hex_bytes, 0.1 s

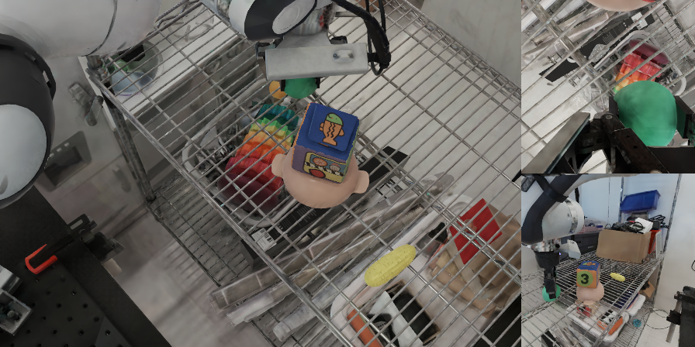R 64 799 554, 2 100 -1, -100 2 -8, 52. Camera 852, 0 90 44, 100 0 0

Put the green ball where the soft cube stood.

8047F582A8037FD80FDB4
